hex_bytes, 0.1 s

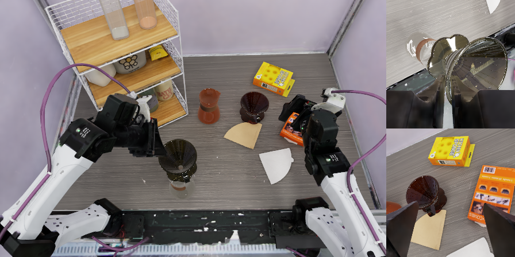R 299 737 481, 14 27 95, 93 30 -22, 86. L -115 704 333, 56 76 33, 83 -49 -27, 7. Camera 958, -3 87 50, 100 4 0

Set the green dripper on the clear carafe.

8008008008008008000007D27D183881B7E57FBFFF
